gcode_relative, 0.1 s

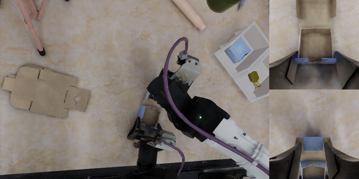R 342 -50 66, 54 -18 -82, -30 -95 1, 46. L 224 -13 22, 89 -27 -35, -30 -96 -2, 73. Camera 302 199 703, 5 -24 -97, -1 -97 24

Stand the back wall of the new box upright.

T1 G91 G1 X0.1 Y0.2 Z5.8 A-0.1 B0.1 C0.0 S46.0
T2 G91 G1 X0.8 Y0.2 Z-0.2 A0.0 B0.0 C0.0 S89.9
